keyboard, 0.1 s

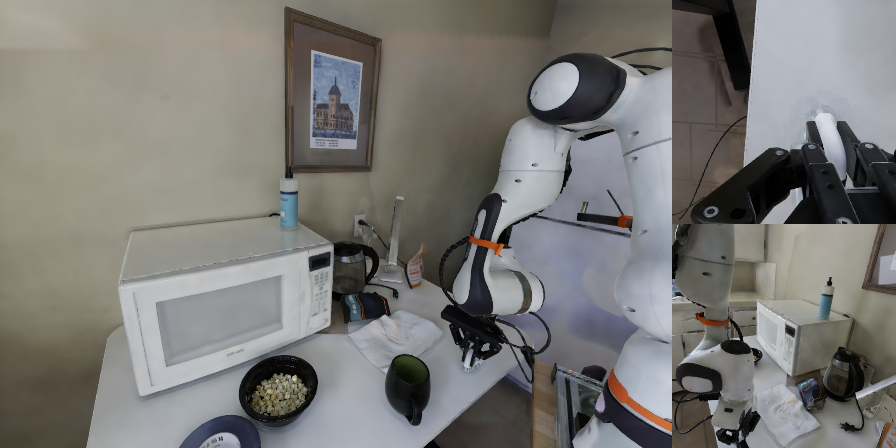R 398 564 618, 0 100 0, -66 0 75, 19. Camera 606, 1 29 96, 100 -4 0

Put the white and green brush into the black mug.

> a7 r20 s3 k4 q2 j4 x19
